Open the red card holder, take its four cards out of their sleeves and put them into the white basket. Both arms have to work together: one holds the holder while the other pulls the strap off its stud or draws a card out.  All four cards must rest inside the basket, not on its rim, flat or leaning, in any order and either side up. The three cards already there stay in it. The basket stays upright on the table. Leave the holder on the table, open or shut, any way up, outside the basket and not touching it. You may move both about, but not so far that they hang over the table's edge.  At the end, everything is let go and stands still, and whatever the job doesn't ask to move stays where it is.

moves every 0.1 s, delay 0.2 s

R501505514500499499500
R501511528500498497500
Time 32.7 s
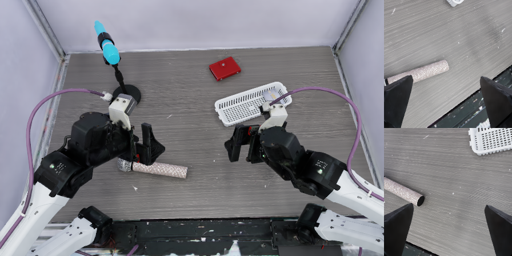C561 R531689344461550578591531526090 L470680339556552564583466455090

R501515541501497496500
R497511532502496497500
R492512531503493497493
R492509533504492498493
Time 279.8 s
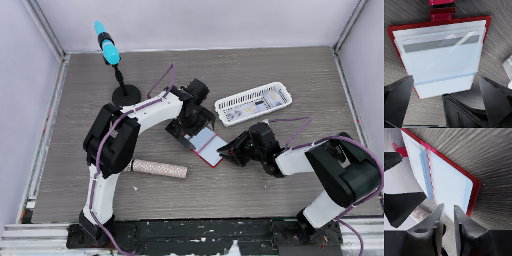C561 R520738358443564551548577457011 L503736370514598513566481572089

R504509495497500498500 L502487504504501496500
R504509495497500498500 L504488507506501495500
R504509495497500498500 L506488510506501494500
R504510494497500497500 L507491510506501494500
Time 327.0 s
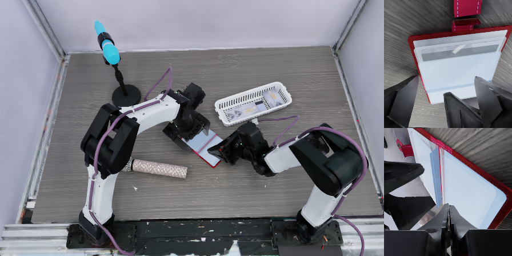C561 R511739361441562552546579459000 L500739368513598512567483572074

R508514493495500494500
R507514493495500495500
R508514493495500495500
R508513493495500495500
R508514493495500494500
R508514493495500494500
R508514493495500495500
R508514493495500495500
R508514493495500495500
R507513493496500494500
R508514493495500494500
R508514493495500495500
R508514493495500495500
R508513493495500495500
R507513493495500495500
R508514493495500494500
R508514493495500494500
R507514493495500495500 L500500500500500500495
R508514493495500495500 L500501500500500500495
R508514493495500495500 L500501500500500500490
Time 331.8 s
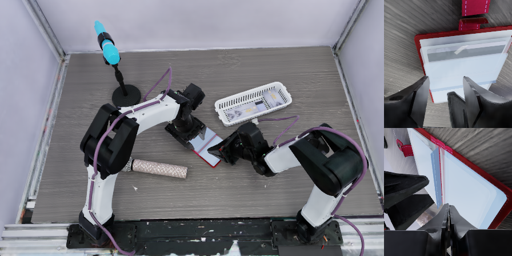C561 R511739361441562552546579459000 L499739367511599510568485572045

R507514493495500494500 L504500506
R507514492495500494500 L504500505
R507514492495500494500 L504500504
R507514492495500494500 L504500504
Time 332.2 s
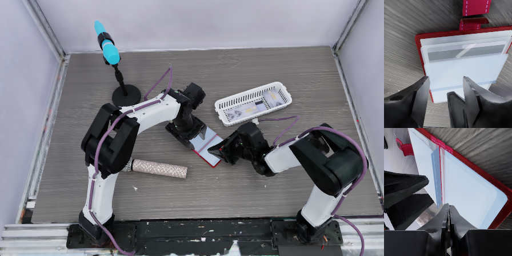C561 R511739361441562552546579459000 L499739368511599510568485572045

R508514493495500494500 L503500504
R508514493495500494500 L503500504
R508514493495500494500 L503500504
R507514492495500494500 L503500504
R507514492495500494500 L503500504
R507514492495500494500 L503500504
R507514493495500494500 L503500503
R507514493495500494500 L503500503
R507514493495500495500 L503500503
R507514492495500495500 L503500503
R507514492495500494500 L502500503
R507514492495500494500 L502500503
R507514492495500494500 L502500503
R508514493495500494500 L502500503
R507514493495500494500 L502500502
R507514493495500494500 L502500502
R507514492495500495500 L502500502
R507514492495500494500 L502500502
R507514492495500494500 L502500502
R507514492495500494500 L502500502
R508514493495500494500 L502500502
R508514493495500494500 L502500502
R507515490495500494500 L502499502501499499490
R507517488495500494500 L502497502
R507517488495500494500 L502496502501499499489
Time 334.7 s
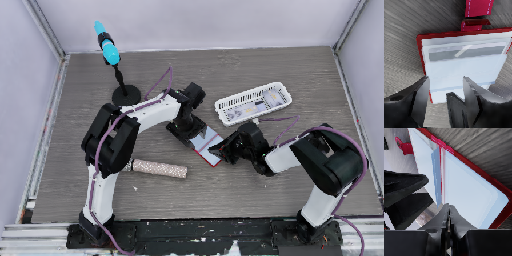C561 R512739361441562552545579458000 L500739368512599511568484571045

R506516487495499495500 L502494500500499500494
R506517487495498495500 L502493499500499500493
R506517486495498495500 L503491498500500500494
R505516486494497495500 L502490497499500500495
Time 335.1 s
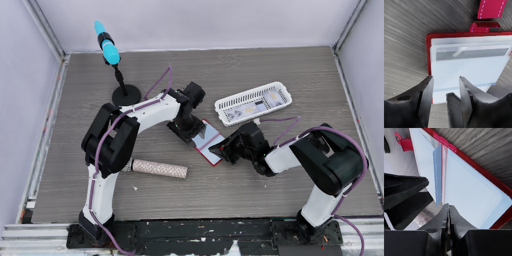C561 R512739362442561554545579458000 L500739369512598512568483572035

R505517485494497494500 L502489495
R504517485494497494500 L502490494
R504517484493497494500 L502492493
R504516485494497494500 L502492492
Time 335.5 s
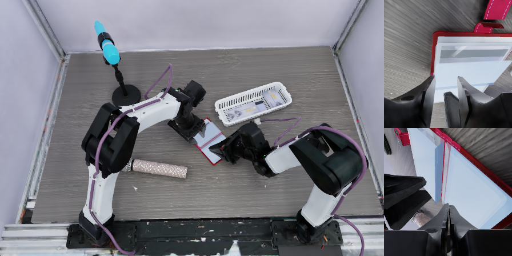C561 R513739362443561555544580458000 L500738371512598514567481572031

R504516485494497494500 L502493491
R504516485494497494500 L502493491
R504516485494497495500 L502493491
R504516485493497495500 L502493491
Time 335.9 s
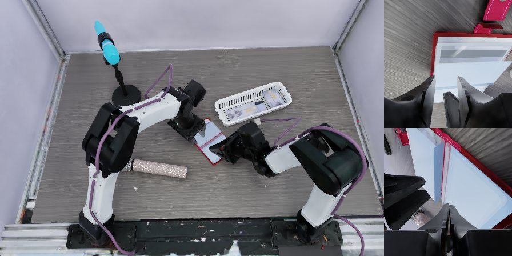C561 R513739362443561555544580458000 L500738371512598514567482572030

R504516484493497494500 L502493492
R504516485494497494500 L501495492
R504516484494497494500 L501496492
R504516484493497494500 L500497494
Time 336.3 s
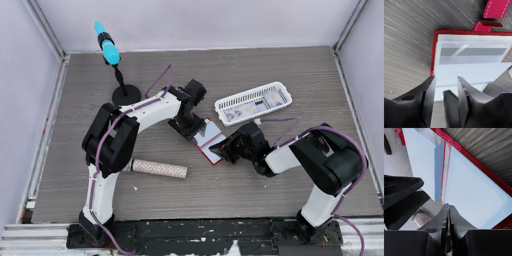C561 R513739362443561555544580458000 L501737371512598513567482572030

R504516485493497494500 L499497495
R504516485494497495500 L498497497
R504516484494497494500 L498498497
R504516484494497494500 L498498497
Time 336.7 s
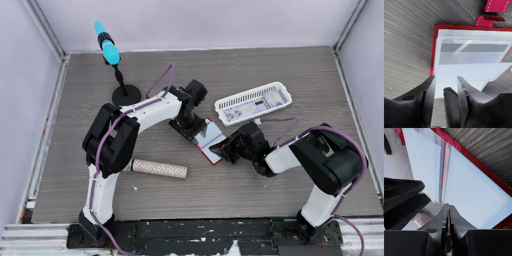C561 R513739362443561555544580458000 L501736370512598512567483572030

R504516484493497494500 L497500498
R504516485494497495500 L497501498
R504516485494497495500 L497502499
R504516484494497494500 L497503499
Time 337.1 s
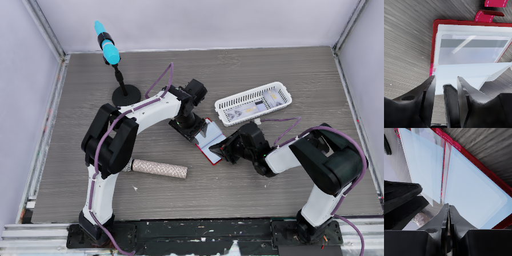C561 R513739362443561555544580458000 L502735369514598512567482572030

R504516484493497494500 L497503499
R504516484494497495500 L497503499
R504516485494497495500 L497503499
R500500500500500500500 L500500500500500500500
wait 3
R500494499 L500499500500500500512
R500488499 L500499500500500500512
R500484499 L499494499500500500517
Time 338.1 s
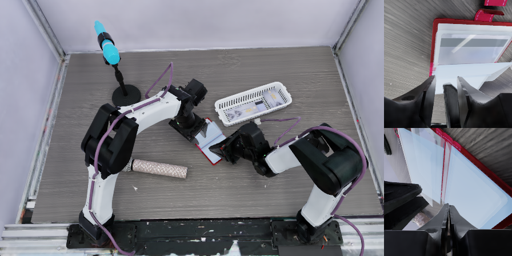C561 R513739362443561555544580458000 L502735369514598512567482572031

R500480499 L494491495498500502509
R498480502 L489485497
R496479505503500502500 L484482499498501503500
R494479507504500503500 L481489502497508505494
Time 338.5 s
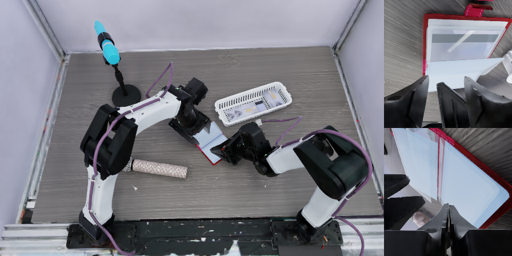C561 R514739360445564553546577456000 L504733371517597515566477572049

R493479509505500504500 L478497504496516506494
R498478503504503503500 L477505507496523507492
R503477497503506502500 L475513508495527508500
R508477491501509501500 L474524506493530510494
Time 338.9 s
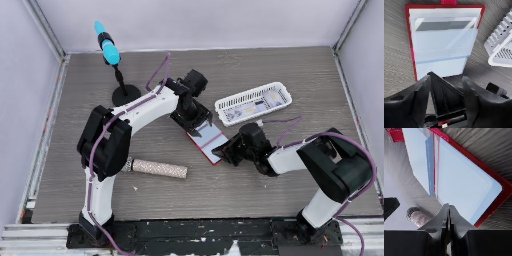C561 R515739360445566552547575454000 L506724374523596518569471566044

R510478487501511501500 L475529502492531511500
R509478489502510503500 L475528501492532510495
R508478490503509504500 L475525501492532510500
R503472496507507508500 L475524500492532509494
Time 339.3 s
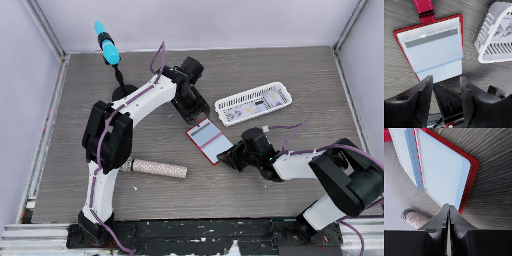C561 R520740353454572552549569447000 L504723380526595517582469547037

R500470499508504509500 L475526498492530509500
R495470503509503510500 L475528491491525509500
R490470509509502510500 L475530489490525509500
R487470514510501510500 L476531490490526509500
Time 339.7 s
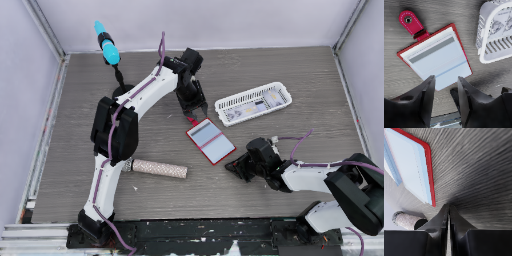C561 R527742346459576551548565442000 L503723385528595513592469524031

R485470515510501510500 L477531492491527508492
R484470515510500510500 L476532492491527509492
R484470515510500510500 L475530489490523509494
R484470515510500510500 L477529488490517508500
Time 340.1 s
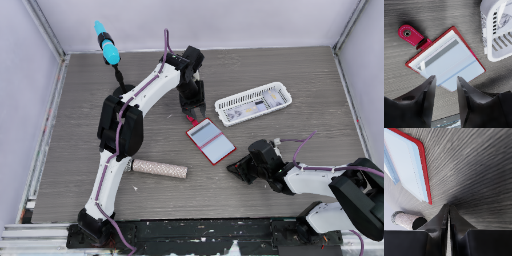C561 R528742345460576551548565441000 L503726387528596507596471504027

R484471515510500510500 L477529487490511507500
R486474514509500509500 L478529486490507507500
R488479513507500508500 L479528487490505507500
R490484511505500506500 L479528487489503507500
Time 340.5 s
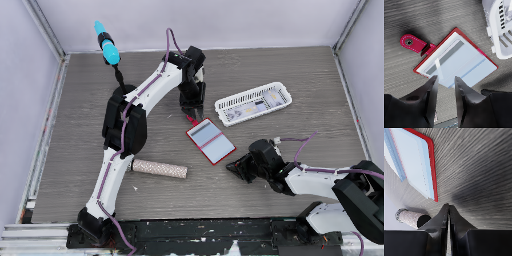C561 R526739346458573554546568443000 L502727387528596504596473490024

R493488508504500504500 L479528487489503507500
R494491506503500503500 L480528487489502507500
R496494504 L480528487489502507500
R497495503 L480528487489502507500
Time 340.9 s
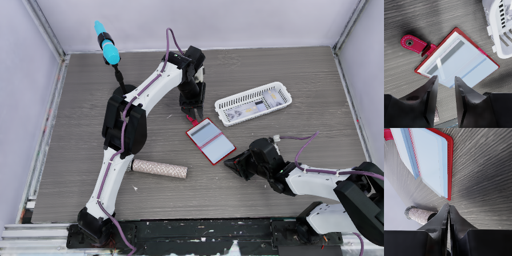C561 R525736348455569557543573446000 L502727387528596504596473488024

R498498501 L481526487490502507500
L485519488492502505500
L492507491495502503500
R500502498 L498498496
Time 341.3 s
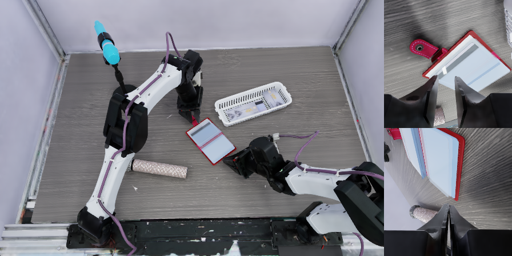C561 R524734349454567558541574447000 L498734386524597498596476489024

R500502498 L502496499
R500502499 L503496502
R501502499 L503496503
R501502499 L503496503
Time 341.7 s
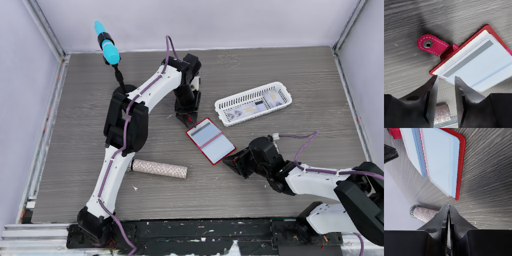C561 R524734349454567558541575448000 L496735383521597493597478489024

R501502499 L503496503
R501502499 L503496503
R501502499 L502496503
R501502499 L502497502
L501498501
hold
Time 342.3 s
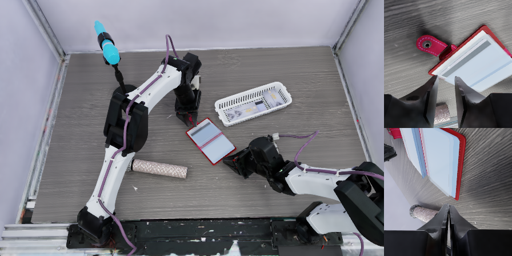C561 R523734349454567558541575448000 L496735384522597494597477488024

hold
R501507501 L503503501500498500500
R501512502 L505506501
R501512502 L505506502
R501511503 L504509502
R500509504 L504511501
R501509503 L503512500
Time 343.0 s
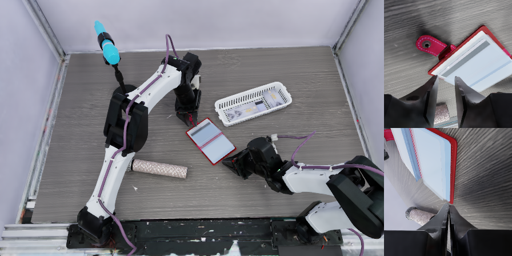C561 R523737349454568557542573446000 L496734384522597495597477489024

R501510502 L503515499
R500508502 L502517497
R501507502 L502517496
R501506502 L501518495
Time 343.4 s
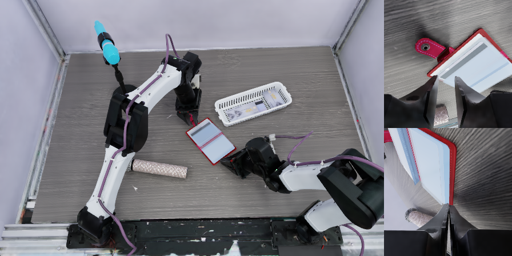C561 R522739350454568557542574447000 L497735385523597496597477489024

R501504503 L501517495
R500503504 L501517495
R499503505 L500518494497498501500
R499501505 L500517493497498501500
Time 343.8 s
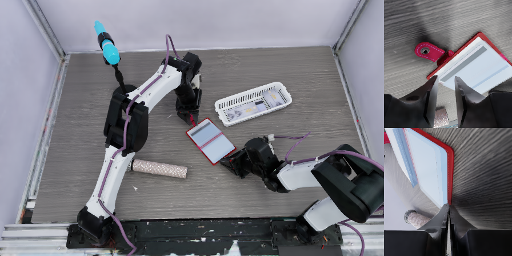C561 R522740351454568557542574447000 L497735386524597497596476489024

R499499504 L500516493497499501500
R500498504 L500512495
R500498504 L501510497
R500498504 L501509496
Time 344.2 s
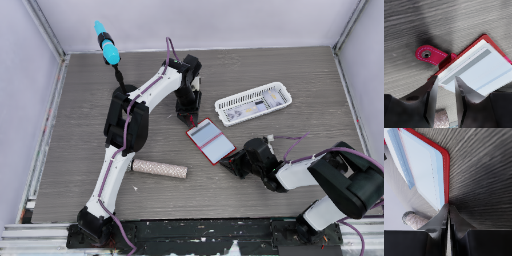C561 R522742351454568557542573446000 L497737385523597496597476489024

R500498503 L500507496
R500498503 L500505497
R500499502 L501504498
L501502498
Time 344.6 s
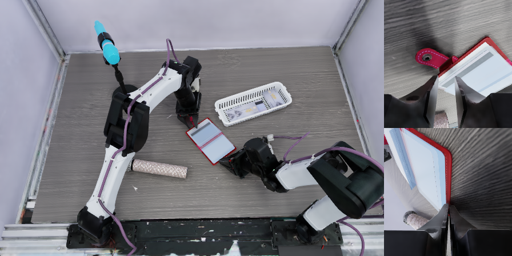C561 R521741351454568557542574447000 L497739385523597495597477490024

L501501498
hold
hold
hold
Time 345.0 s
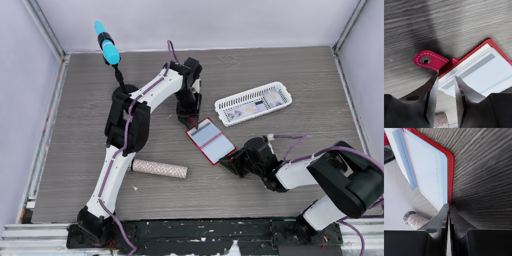C561 R521741352454567558542574447000 L497740384523597495597477490024

hold
L501499499
L502499497
L503500496
L503500495
L504500494
L506501492
L507501491
L508501490
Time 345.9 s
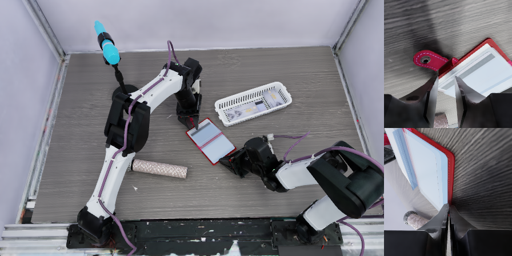C561 R521741352453567558542574448000 L497740384523597495597477490024

L509501488
L509501487
L509501487
L509501487
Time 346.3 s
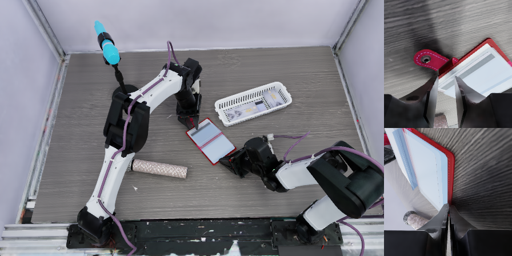C561 R521741352453567558542574448000 L497740384523597496597477491024

L509501487
L509501487
L509501487
L509501487
L509501487
L509501487
L509501487
L509501487
L509501487
L509501488
L509501487
L506501491
L503500495
L501499497
L500498500
L501499501
L501496501
